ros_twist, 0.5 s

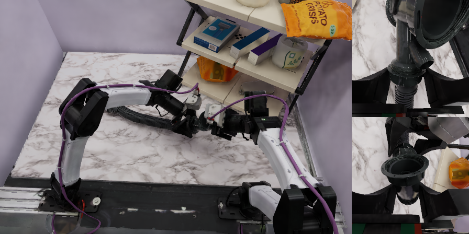R 246 -187 146, 42 71 -57, 88 -15 45, 48. L 273 -113 83, -29 -82 -49, -96 28 10, 67. Camera -261 -67 871, 59 2 -81, 4 -100 0

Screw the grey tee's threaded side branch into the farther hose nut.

right_twist: {linear: {x: 0.017, y: 0.003, z: -0.010}, angular: {x: 0.24, y: 0.78, z: -0.42}}
right_gripper: {position: 0.008}
left_twist: {linear: {x: 0.002, y: 0.002, z: 0.000}, angular: {x: 0.00, y: 0.00, z: 0.00}}
left_gripper: {position: 0.026}
